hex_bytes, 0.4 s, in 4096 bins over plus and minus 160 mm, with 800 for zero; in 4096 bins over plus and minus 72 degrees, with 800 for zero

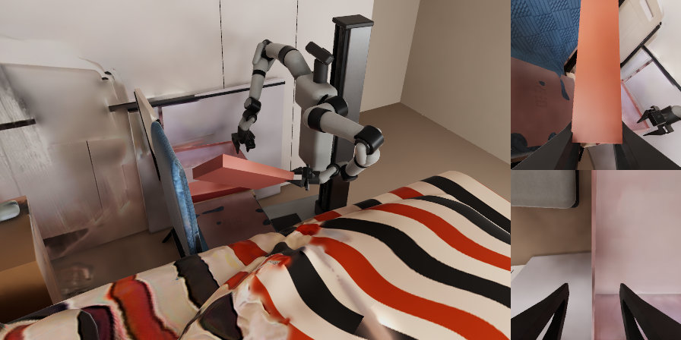R -64 1187 1904, -6 100 2, -92 -5 -39, 49. L 132 1078 1525, -98 8 17, 7 -68 73, 29. Camera 1320, 0 56 83, 100 0 0

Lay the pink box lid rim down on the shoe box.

59C4A561882783873071BA548ACB5461F83DB43FFF
